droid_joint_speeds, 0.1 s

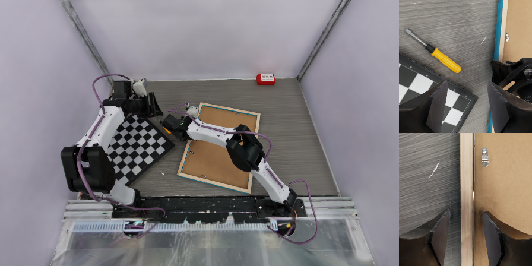R joints 56 138 113 -48 42 64, 362 74 31, 68 -18 -71, -26 -97 0, 42. L joints 0 91 72 -33 26 -7, 388 229 160, 56 -44 -70, -17 -89 42, 49. Camera -116 16 856, 50 2 -87, 0 -100 -2

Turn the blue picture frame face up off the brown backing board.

[0.01, 0.04, -0.08, 0.11, 0.00, 0.01, 0.53, 0.00, 0.00, 0.00, 0.00, 0.00, 0.00, 0.44]
